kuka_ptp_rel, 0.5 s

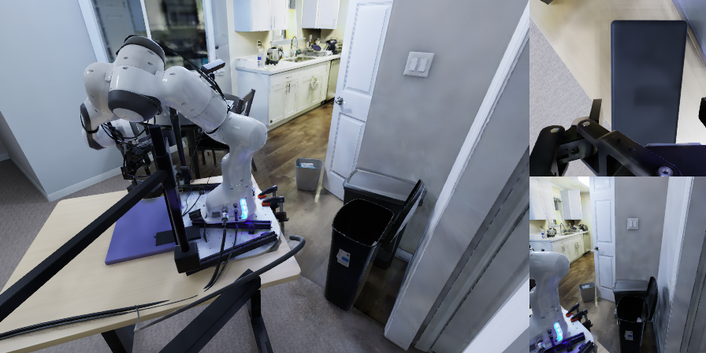R joints 35 -47 112 -131 58 128 -40, -388 279 75, 9 -6 -99, -55 -84 0, 88. Camera -142 -825 709, 25 81 -53, 96 -29 0

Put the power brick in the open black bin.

PTP_REL {A1 -3.11, A2 -1.92, A3 4.99, A4 0.26, A5 3.76, A6 2.67, A7 -1.94}
